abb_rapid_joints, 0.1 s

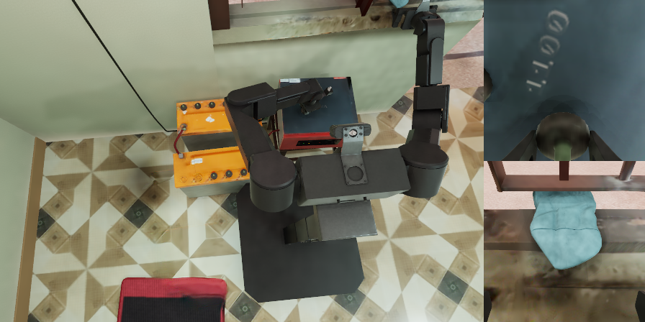R joints -47 35 11 -76 -37 -1 57, 647 -401 938, 89 0 -47, 0 -100 1, 99. L joints 61 -10 -92 79 63 1 -78, 408 -35 656, 0 -2 -100, -95 -32 1, 35. Camera -165 293 1837, 29 -2 -96, -8 -100 0
T_ROB_R: MoveAbsJ [-47.1,35.4,11.2,-75.8,-36.6,-0.7,56.9], vmax, fine, tool0;
T_ROB_R: g_MoveTo 98.8;
T_ROB_L: MoveAbsJ [60.7,-9.8,-91.7,78.9,63.1,0.6,-77.7], vmax, fine, tool0;
T_ROB_L: g_MoveTo 35.1;

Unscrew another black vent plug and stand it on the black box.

T_ROB_R: g_MoveTo 99.7;
T_ROB_L: MoveAbsJ [61.0,-8.8,-92.7,76.6,62.6,-0.3,-77.1], vmax, fine, tool0;
T_ROB_L: g_MoveTo 31.8;
